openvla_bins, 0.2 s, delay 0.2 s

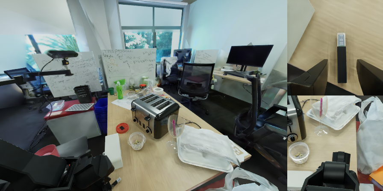R -138 362 386, 40 62 67, 67 30 -67, 29. Camera 523, -4 -90 -44

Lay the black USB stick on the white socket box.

128 129 129 128 126 127 87
